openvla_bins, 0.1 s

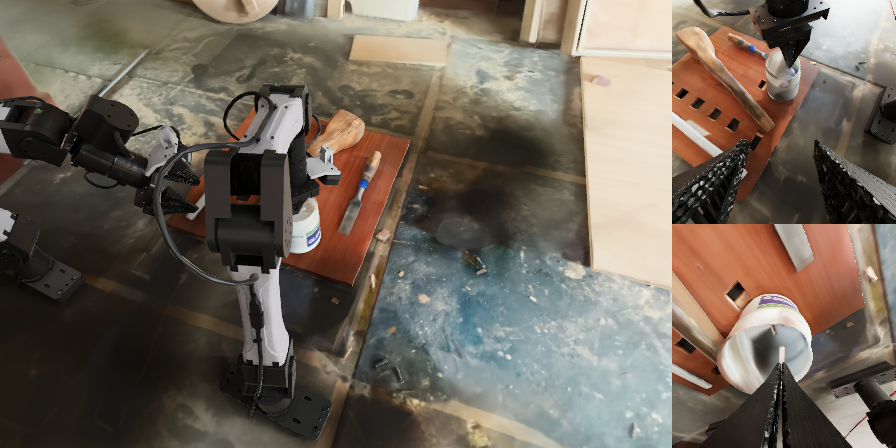R -86 -30 820, -3 67 74, 55 63 -55, 3. L -274 -57 758, 70 34 62, 15 79 -60, 70. Camera 776, -1 -60 -80

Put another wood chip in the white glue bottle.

128 130 131 128 128 128 0 128 128 128 128 128 128 189
